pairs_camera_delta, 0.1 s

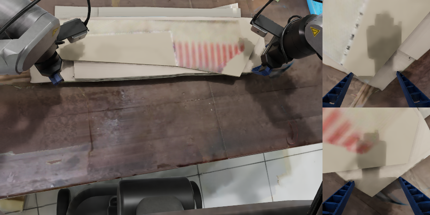R 294 -144 920, -26 10 96, 56 -80 23, 88. L -288 -110 779, -19 10 98, 58 81 3, 89. Camera 845, 23 -14 -96

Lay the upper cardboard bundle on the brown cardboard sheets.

R: position x=-16 y=-13 z=-3 rotation rx=+0.0 ry=-1.6 rz=-0.3 grip=-3 | L: position x=+12 y=-15 z=+3 rotation rx=+0.3 ry=+1.6 rz=+0.8 grip=-3
